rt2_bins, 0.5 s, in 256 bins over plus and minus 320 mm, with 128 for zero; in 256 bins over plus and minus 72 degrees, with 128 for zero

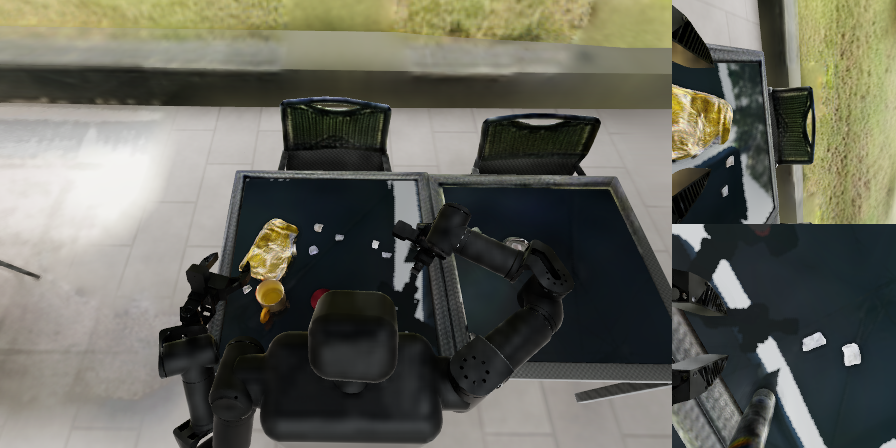R 425 -245 69, 9 5 -99, 87 -49 5, 41. L 370 333 229, 92 -26 -30, -27 -96 2, 94. Camera -115 26 1223, 52 1 -86, 1 -100 0

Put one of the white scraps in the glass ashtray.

0 141 151 125 125 133 151 140 128 128 128 128 128 128 0
